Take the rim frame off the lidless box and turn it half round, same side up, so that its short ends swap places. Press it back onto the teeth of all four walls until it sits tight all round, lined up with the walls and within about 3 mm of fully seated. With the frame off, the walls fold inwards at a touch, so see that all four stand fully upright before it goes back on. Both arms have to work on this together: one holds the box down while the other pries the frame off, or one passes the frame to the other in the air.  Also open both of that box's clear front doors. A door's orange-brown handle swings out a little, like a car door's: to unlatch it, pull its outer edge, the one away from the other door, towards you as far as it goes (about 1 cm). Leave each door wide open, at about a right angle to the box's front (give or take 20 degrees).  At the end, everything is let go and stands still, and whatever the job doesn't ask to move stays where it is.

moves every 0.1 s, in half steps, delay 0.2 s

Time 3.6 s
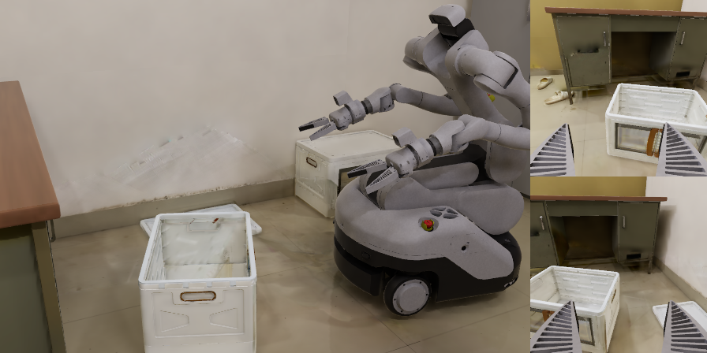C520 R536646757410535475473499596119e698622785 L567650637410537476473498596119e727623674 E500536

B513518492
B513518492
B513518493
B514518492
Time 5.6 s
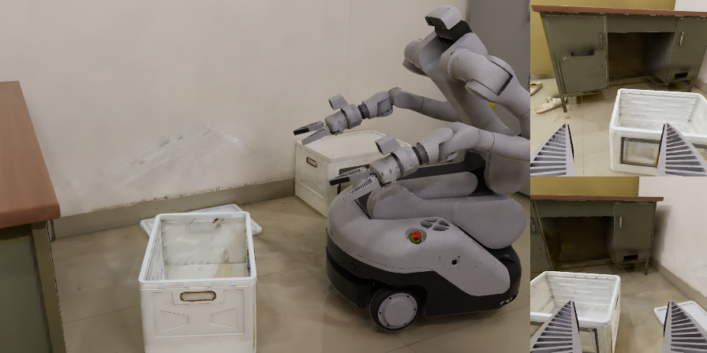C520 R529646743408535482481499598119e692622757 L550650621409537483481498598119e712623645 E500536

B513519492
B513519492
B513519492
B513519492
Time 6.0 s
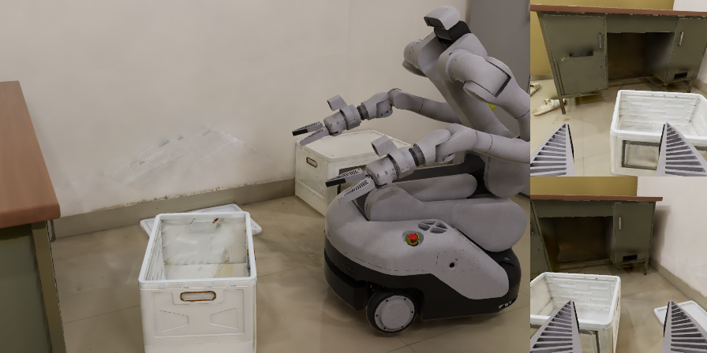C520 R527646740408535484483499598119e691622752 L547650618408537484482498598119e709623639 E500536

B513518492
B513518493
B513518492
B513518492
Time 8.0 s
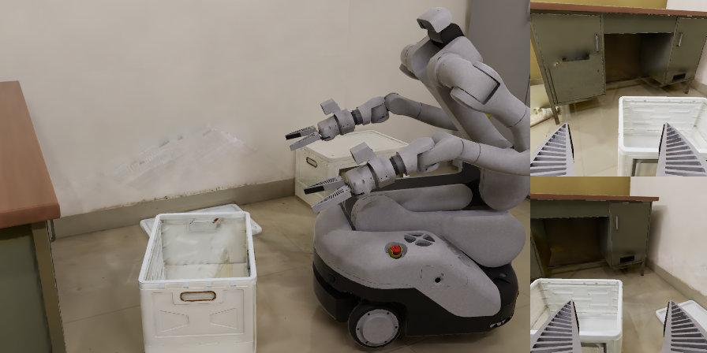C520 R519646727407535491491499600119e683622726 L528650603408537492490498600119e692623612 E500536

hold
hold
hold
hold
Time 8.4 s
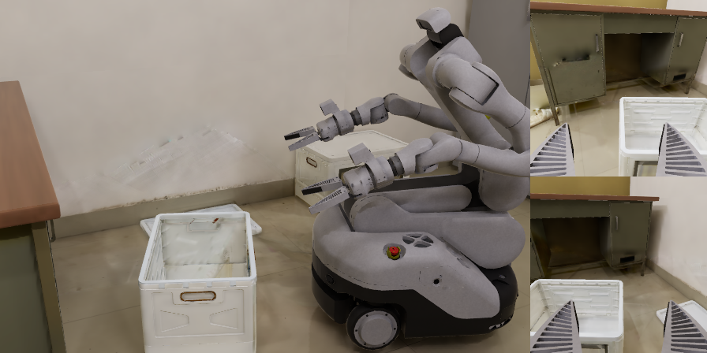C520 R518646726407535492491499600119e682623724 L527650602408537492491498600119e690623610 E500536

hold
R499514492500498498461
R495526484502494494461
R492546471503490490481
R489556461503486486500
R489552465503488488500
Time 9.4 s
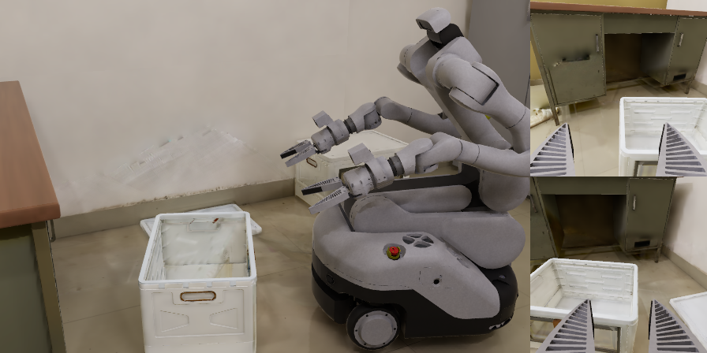C520 R516661716413546483479498598078e673631729 L527650602408537492491498600119e690623609 E500536

R490536473503492492500
R489552463503488488500
R487562461503486486500
R490534475503490492500
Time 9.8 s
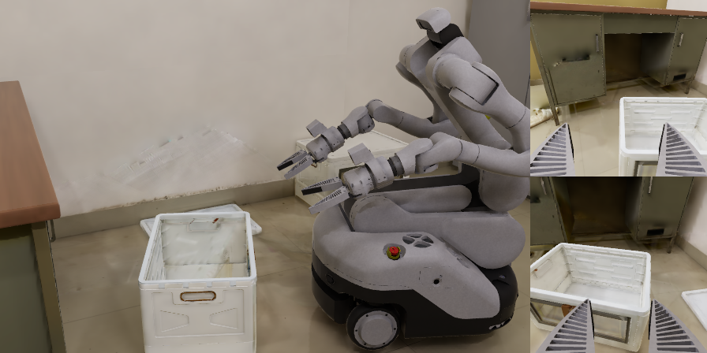C520 R514670710418553477472498596078e665636733 L527650602408537492491498600119e690623609 E500536

R490534473503490492500
R491552463503488488500
R487562459503486486500
R490536475501492492500
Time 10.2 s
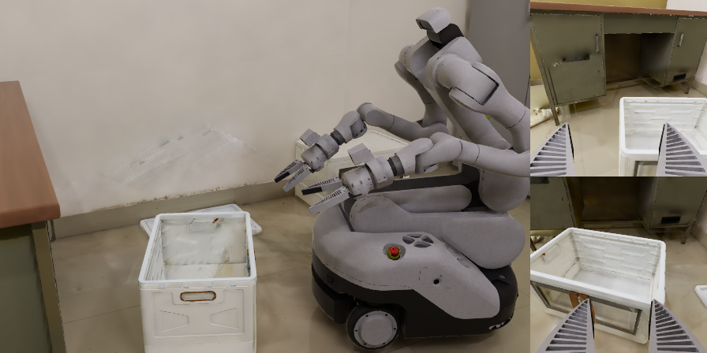C520 R512680704425560472464498593078e657640735 L527650602408537492491498600119e690623609 E500536

R488534475501496492461
R489552463501498488461
R483560463503500486479
R485534481503500492500
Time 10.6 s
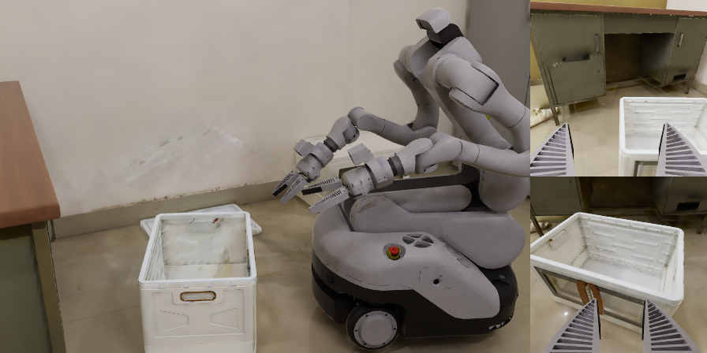C520 R510690698431566469459500591047e648644736 L527650602408537492491498600119e690623609 E500536

R481532483503506492500
R480550474505510488500
R477558464503512488500
R482532479502508494500
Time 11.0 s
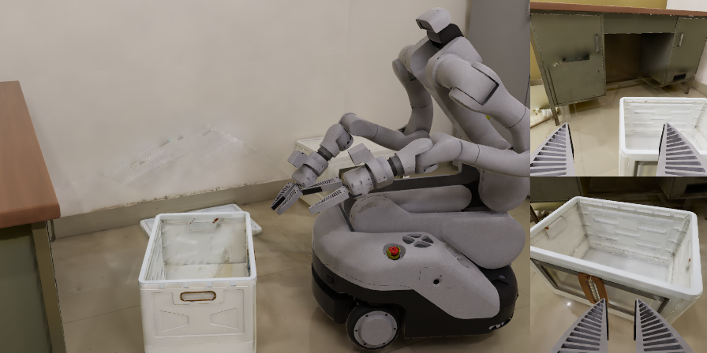C520 R508699692436572472461501592036e641646731 L527650602408537492491498600119e690623609 E500536

R486534477503508492500
R482550473505512488500
R479558460503514486500
R484532473501510492500
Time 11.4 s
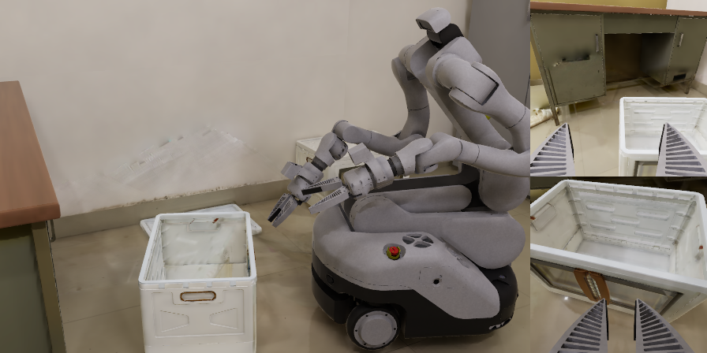C520 R505709687440577478467501594036e634646721 L527650602408537492491498600119e690623609 E500536

R484532473501508492500
R482550471503512490500
R479556460503514488500
R484532471503508492500
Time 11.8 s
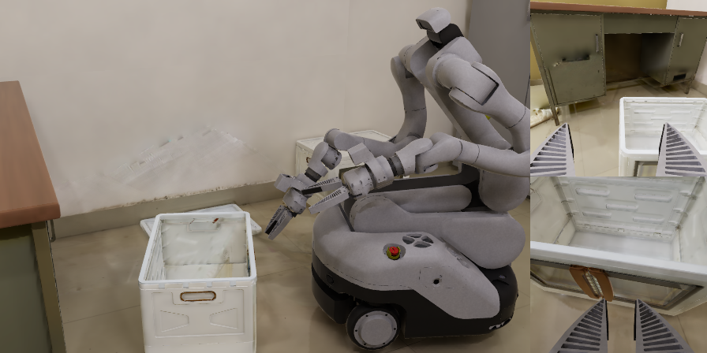C520 R502719682444581484475502597036e627645710 L527650602407537492491498600119e690623609 E500536

R484524477500506494500
R483530483502508494500e466490477
R483530481502508494500
R486524479500506494500
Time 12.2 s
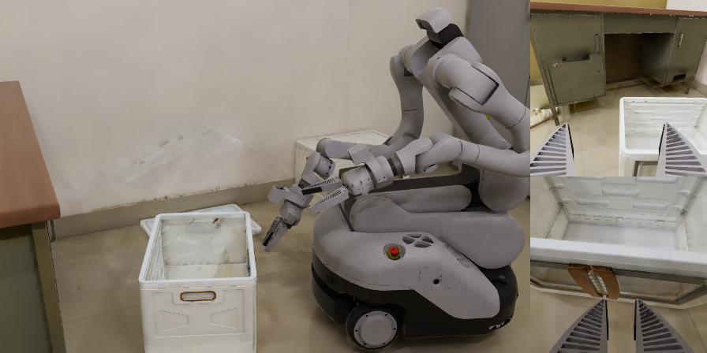C520 R499727676449585489481502598037e621642701 L527650602407537492491498600119e690623609 E500536

R490518479500506496500
R491512483
R495510488500504498500e481502507
R494510494e481504513
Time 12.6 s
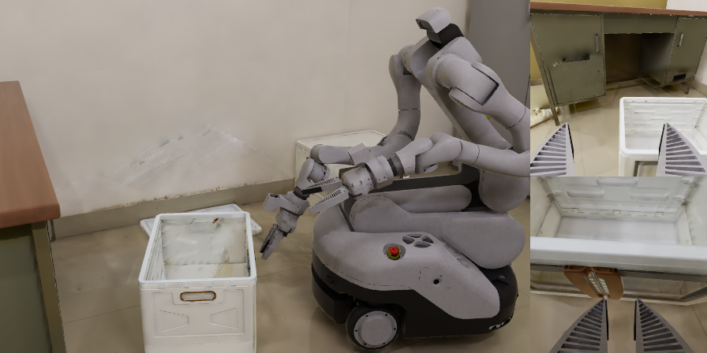C520 R497732673451587492485501599037e615639697 L527650602407537492491498600119e690623609 E500536

R492510497502502498500
R494510494
R495508490498502498500
R495508492
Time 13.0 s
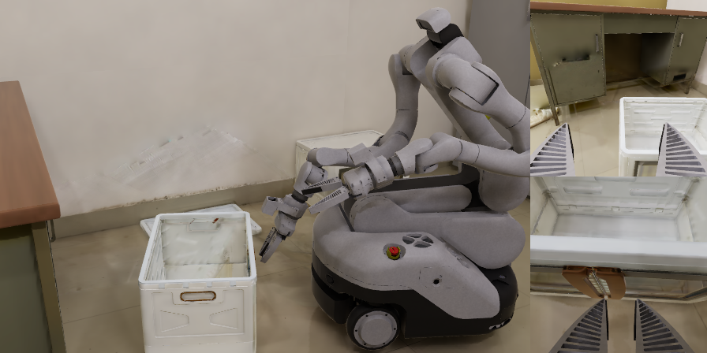C520 R496734672453588494487500599037e612639697 L527650602407537492491498600119e690623609 E500536

R497504492e487504513
R498500494e491506515
R496500506
hold
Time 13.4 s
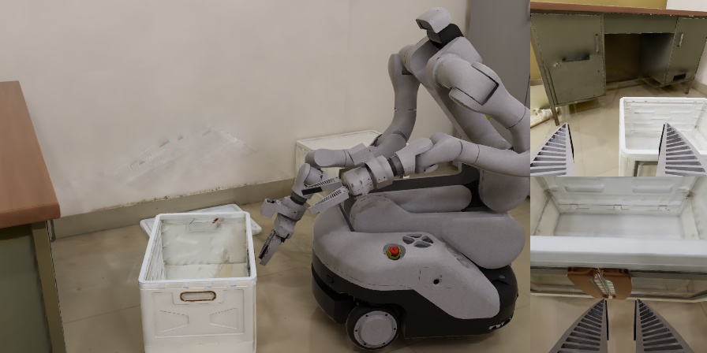C520 R496735670454588493488501599037e610639698 L527650602407537492491498600119e690623609 E500536

hold
hold
hold
hold
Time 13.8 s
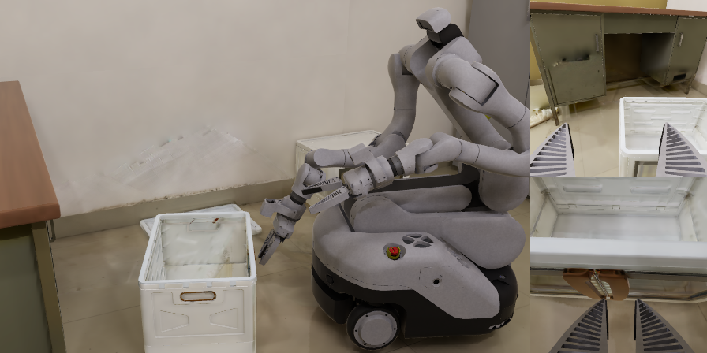C520 R495736671453588494488501599037e610640698 L527650602407537492491498600119e690623609 E500536

hold
R492502499500502498500
R484502499500502496500
R476500496500500496500
R476502496500500496500
R480502497e465496511
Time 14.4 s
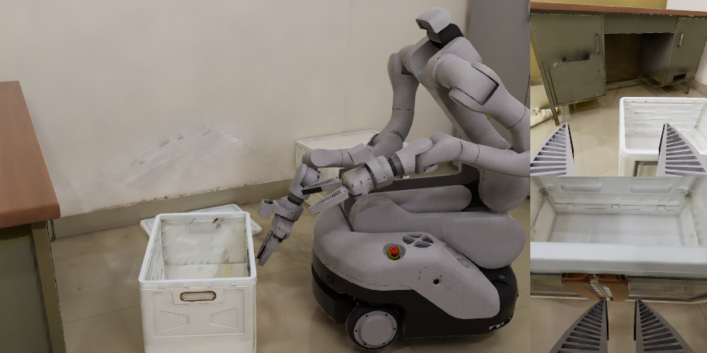C520 R493736671455589494489500599037e607639698 L527650602407537492491498600119e690623609 E500536

R484500495500500498500e471500516
R485500509502500498475
R492498505502500500475
R496498502500500500488
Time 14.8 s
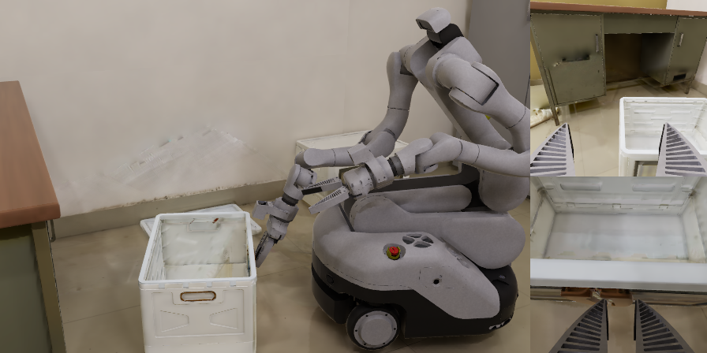C520 R490737670457590494489501599031e601638699 L527650602407537492491498600119e690623609 E500536

R498498502500502500488
R502498502500516500488
R504498500500530500490e506486470
R509500493500536500490e508484467
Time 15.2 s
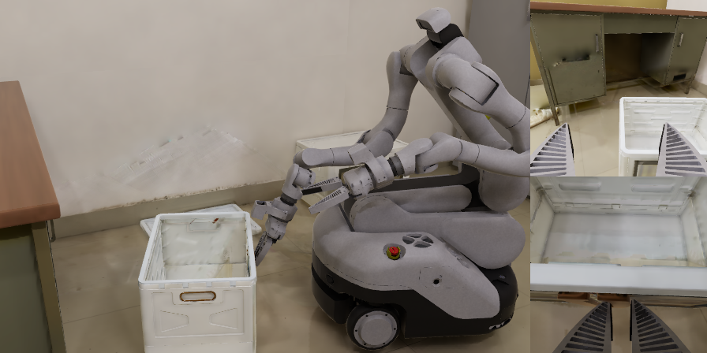C520 R490737670457590496491500600025e600637698 L527650602407537492491498600119e690623609 E500536

R511502491498536500490
R511500493498532500490
R511500489498526500490
R515500491498508500490 L497512510500504498462
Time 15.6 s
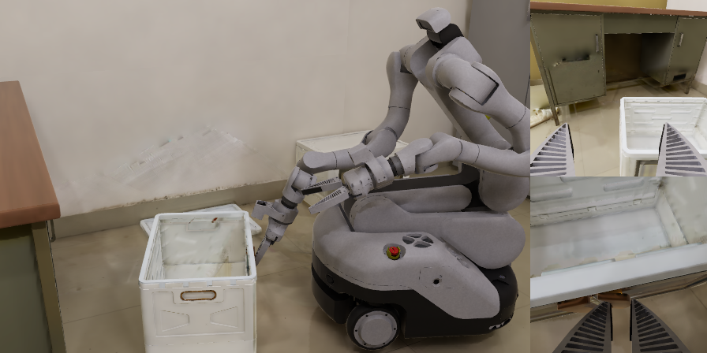C520 R490737671457590507515500599025e601634692 L527650602407537492491498600119e690623609 E500536

R518498497500492500490 L493524520498506494461
R524500506500480500490e531534538 L488544531499512490482
R527502510500474500490e532542553 L483552543499514488500
R525506518500476500490 L483550539499514488500
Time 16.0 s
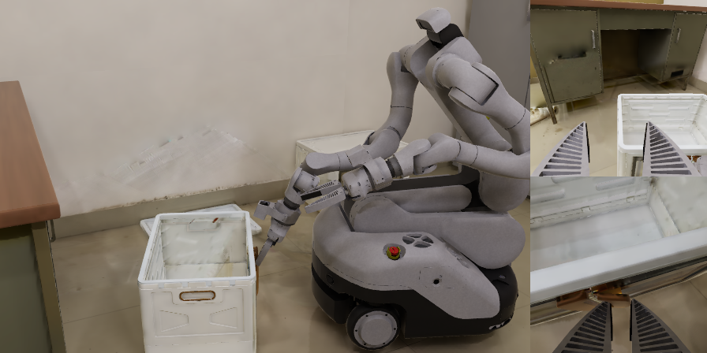C520 R493736669458590507518500598025e603633691 L526653604408540495494499600077e688624608 E500536

R525504518500478500490 L483548541497514488500
R527504514500476500490 L483552543497516488500
R527504514500474500490 L481556545499516488500
R519504511500484500490 L486534529499510492500
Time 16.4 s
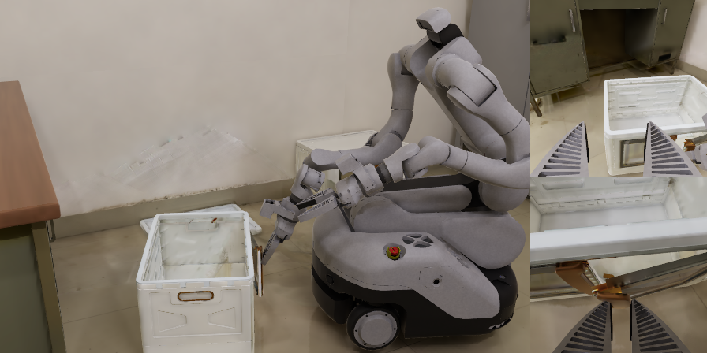C520 R498736671457590500501501600025e607640700 L523664612412548503504500600079e681630602 E500536

R517502511502484500490 L486534529499510492500
R523502512500478500490 L485548539499514488500
R525502516500476500490 L483556545497516486500
R517502513500486500490 L486532529499510492500
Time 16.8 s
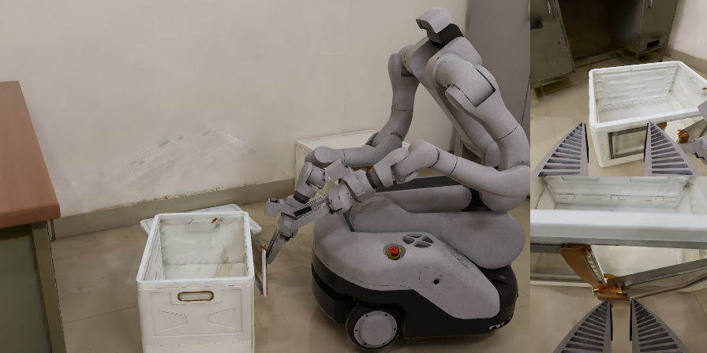C520 R501736673457590494486500599025e610643708 L520673619417554510512500599079e672634598 E500536

R517502511500484500490e498510552 L484532527498510494500
R521502512500478500490e495510570 L485548539499512490500
R519500519502474500490 L483558543497514486500
R511500517502484500490 L486534525499510492500
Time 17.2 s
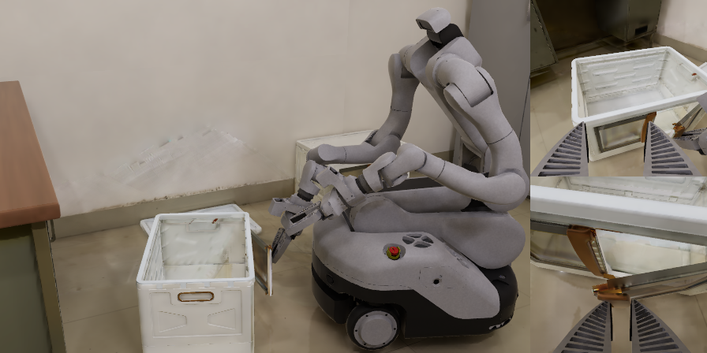C520 R506737675458590488473501596025e611646718 L518682627422560516521500598079e663638594 E500536

R511498517500484500490 L482532523499504492460
R515498517500478500490 L481548535499500488460
R519498519500474500490 L475556536499500488481
R511498513500484500490e482492557 L483532519499500492505
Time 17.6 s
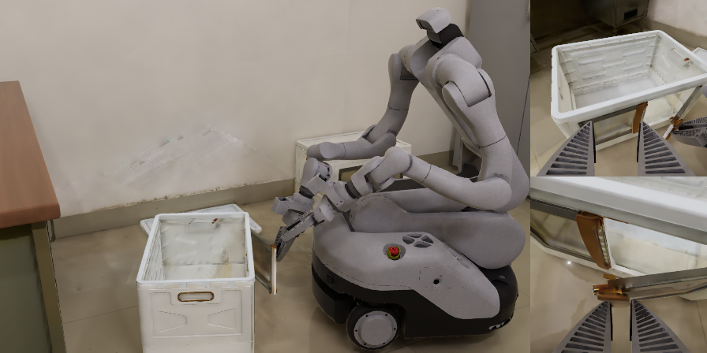C520 R509737677460590482459501591025e610647730 L515691634428567520526499597047e653641593 E500536

R509498515502486500490e480488559 L481534519499494492500
R511498517502478500490 L476550526497488490500
R512498523500474500490 L475560536499486486500
R507498519500484500490 L482534523501492492500
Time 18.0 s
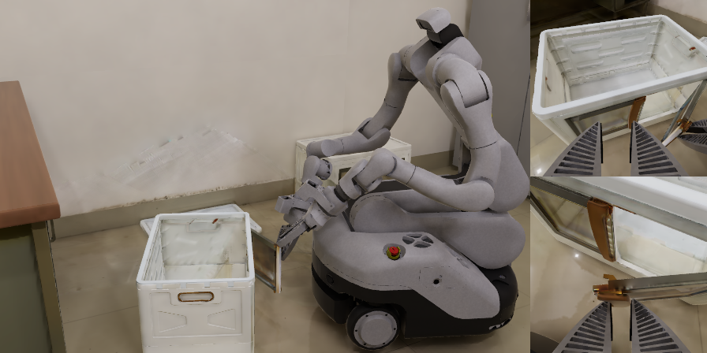C520 R512737679463590477447500585025e607645742 L511700638433572517523499597039e644645598 E500536

R510498523502484500490 L480534525501492492500
R520498530502476502490 L478550528497488488500
R518498531500478502490 L479546535499490490500
R517498541502474500490 L480534529501492492500
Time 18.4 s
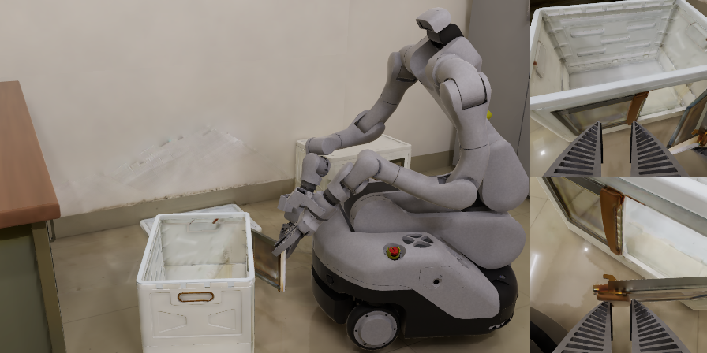C520 R516737682468590471435501576025e605641753 L507710643437577511515498599039e636647608 E500536

R521498548502466500490e482450581 L482532523501492492500
R520496558502464502490 L485522519500494494500
R519496564502462502490 L487514513
R515498563502462502490 L487514507498496498500
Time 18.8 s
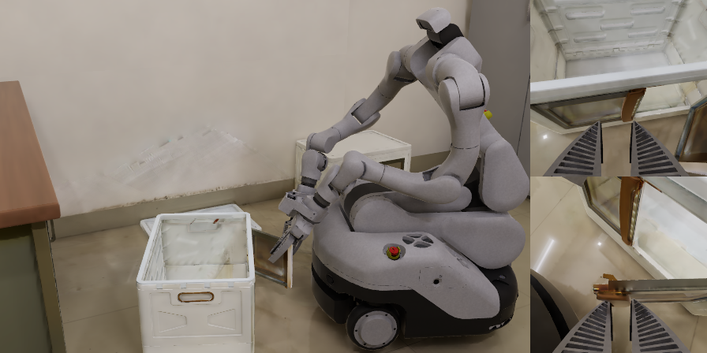C520 R521737689475590465421501561025e602634767 L505718648442581507509498600039e629648617 E500536

R509496565502462502490 L490516505
R505496567502462502490 L489514509500496498500e482498503
R501496566502462502490 L489514507500494496500e480498503
R495496564502464502490 L489514507
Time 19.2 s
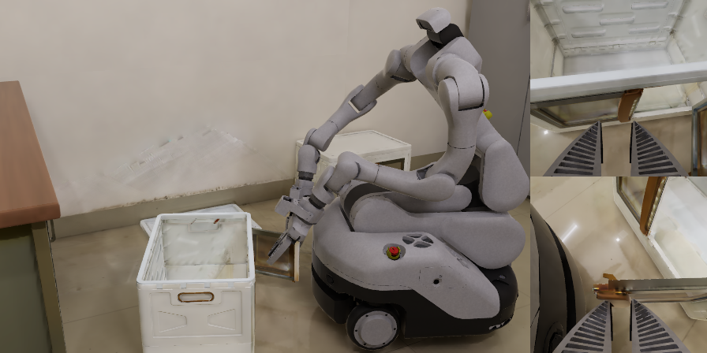C520 R526737700485590459407501536025e600624779 L503721651444583506507498600039e625647620 E500536

R491496564502464502490 L489514509500496498500
R490496557502466502490 L491514509500496496500
R486496551502470502490 L489514511500496496500
R488496529500482502518 L489514509498496498500
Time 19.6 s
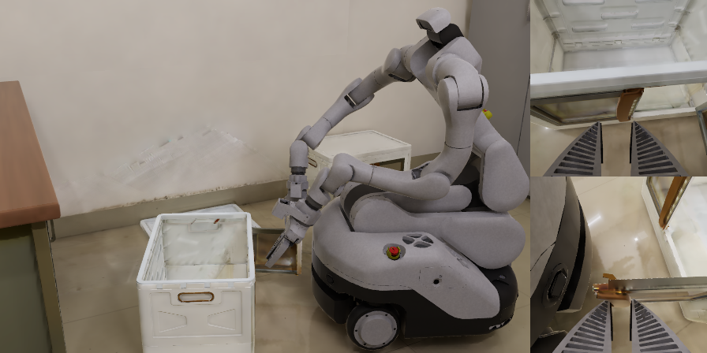C520 R528737711495590456401501513025e598619782 L502724652446584504504498600039e622647621 E500536

R489496507500494502518 L489514507498496498500e480496499
R498492506502498500513 L491514507500496496500e476496494
R501488510 L489514507498496498500
R501474520 L489514509498496498500
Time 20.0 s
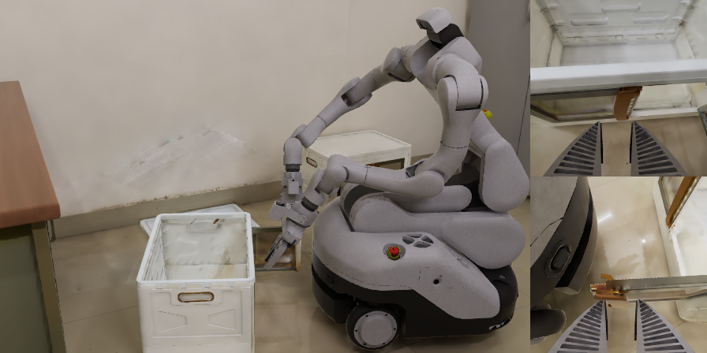C520 R526736717500590456400501500039e596617782 L500728654449586502501498600039e618646623 E500536

R500462528 L489514511500496496500
R492444523504502500500 L489512507e476494496
R489434517506502500500 L489512509500496498500e477496490
R489452509 L492508503
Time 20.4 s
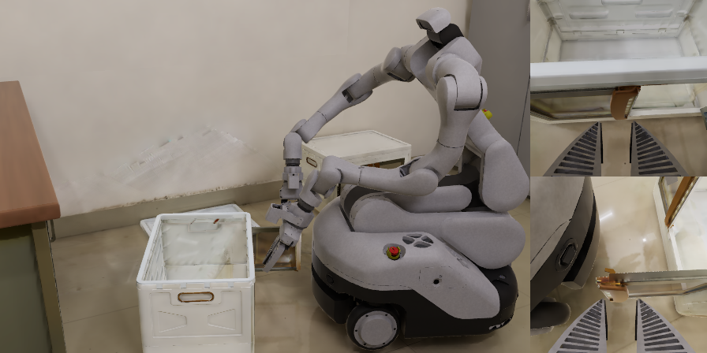C520 R526730721501590457400501500040e597614785 L499732656451587500498499600039e614645624 E500536

R490460505506502500500e502494504 L492504503
R490458501508502499500e498498502 L494504506
R506472502508500497500 L495506508500500498500
R500474504506500498500 L495504508e485496487
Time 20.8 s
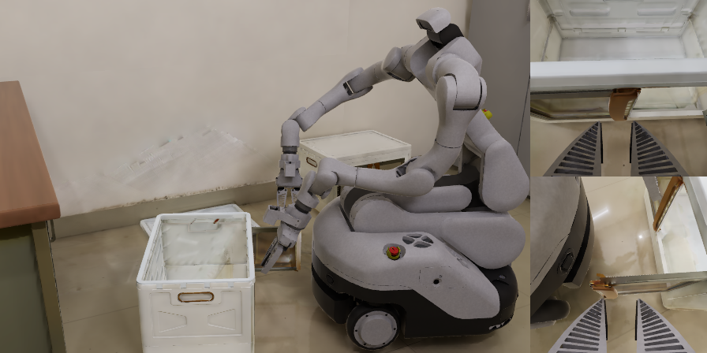C520 R522719722499592460400500502040e596610788 L498733656452588499497499600039e611645623 E500536

R490472505506502500500 L498502506e485498483
R492480503 L496502496
R494484502 L496502498498498500500
R494484504 L498500504
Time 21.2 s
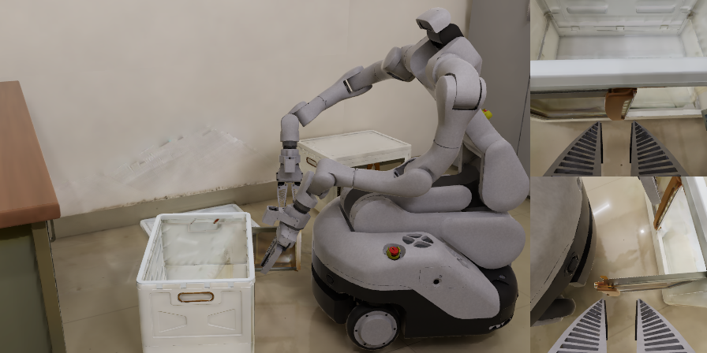C520 R523715723500593464400501503040e596609788 L497734657453588499497499600039e609644622 E500536

R494484504504500500500 L498500506e491498485
R494486502 Le489498479
R494486502e502508496 L495502492
R494486502e502508496
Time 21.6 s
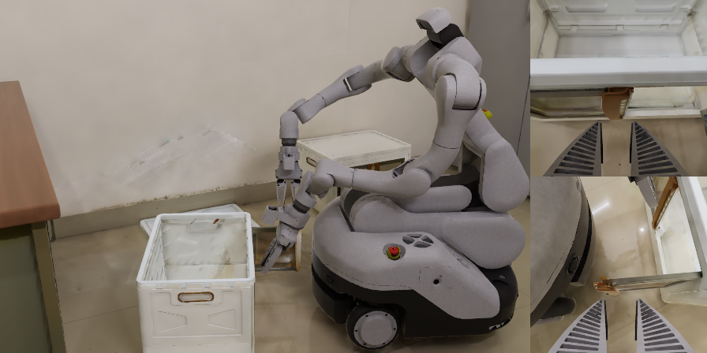C520 R522712723500594465400501503040e595608788 L497735658453588499496499600039e608644621 E500536

R512502499502500498500 L500500506
R510504499 L500500504
R504502500 L500500504
R502504502
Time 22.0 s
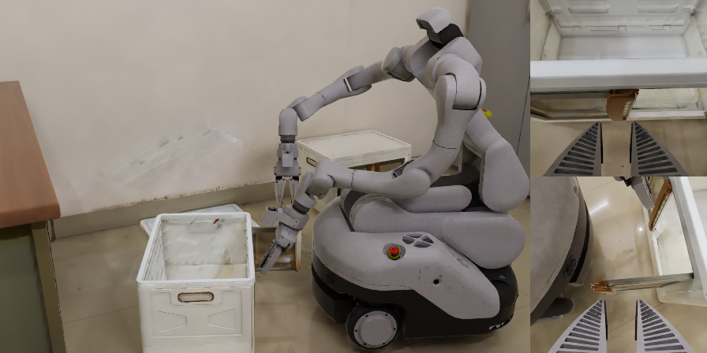C520 R520710723499594465400501504040e595609788 L497735657453588498496500600039e607644620 E500536

R502504502
hold
hold
hold
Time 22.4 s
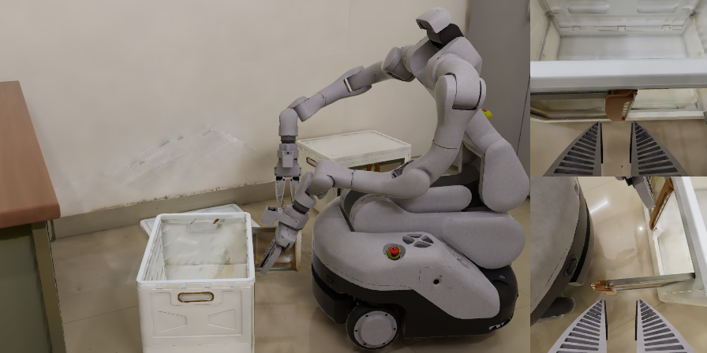C520 R521710723499594466400501504040e595609788 L497735657453588498496500600039e607644620 E500536

hold
L492502497
L482504497500500496500
L474502496
L470500494502502496500
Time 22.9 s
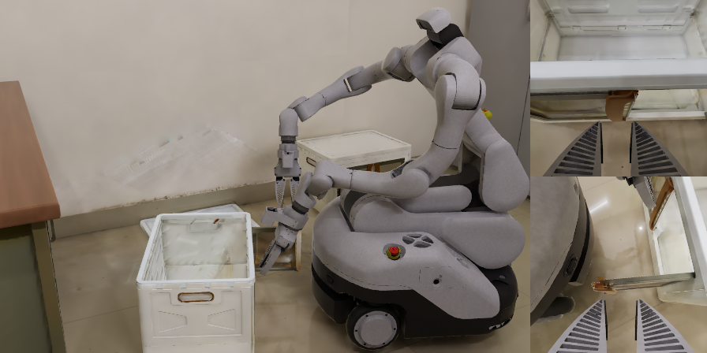C520 R521710723499594466400501504040e595609788 L496735657453588498496500600039e606643619 E500536

L478500494e463486481
L482500493
L487500489498500498474
L492500495498500498474
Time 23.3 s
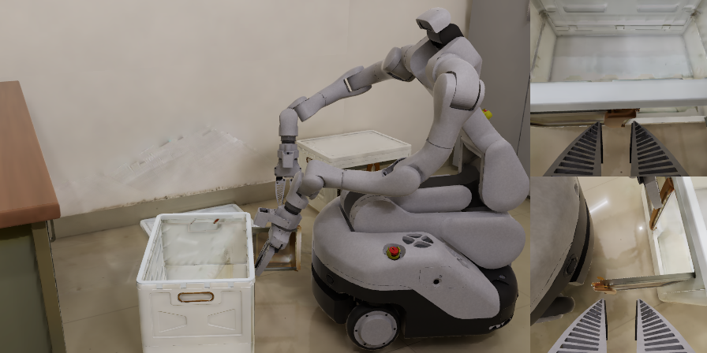C520 R521710723499594466400501504040e595609788 L492736657456590500497499600039e599641618 E500536

L498498498500500500489
L500498498500500500489
L502498500500484500489
L504500502500470500490
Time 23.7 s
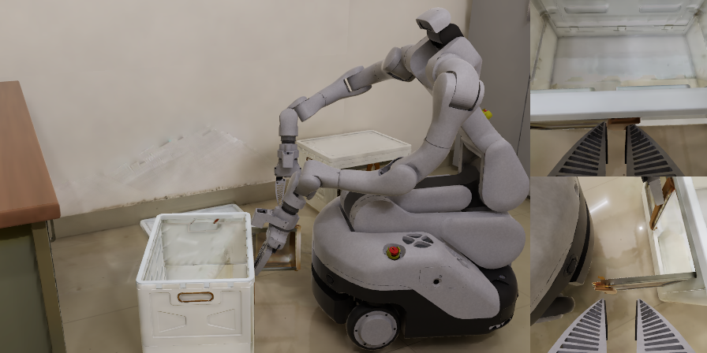C520 R521710723499594466400501504040e595609788 L490736656456590499497499600025e597640618 E500536

L507500509500464500490e507498543
L507500511502464500490e503496540
L506498506502470500490
L507498509502474500490
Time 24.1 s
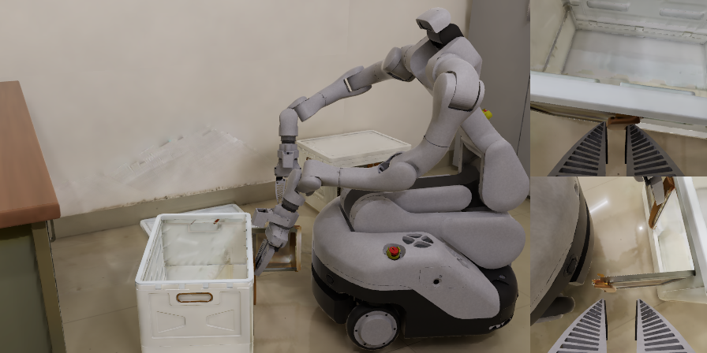C520 R521710723499594466400501504040e595609788 L491736655458590490477500597025e598640624 E500536

L512498507502490502490
L516500505500506502490
L526500498500524500490
L534500494500536500490
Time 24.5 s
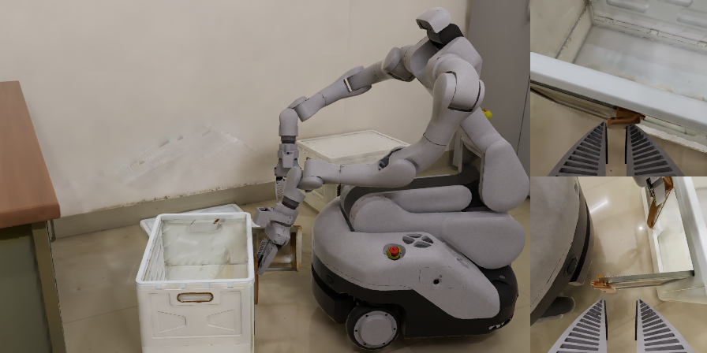C520 R521710723499594466400501504040e595609788 L493736656459590485465499594025e600640628 E500536

L541502487500538500490
L543504485500538500490
L539502481500538500490
L540502479498538500490
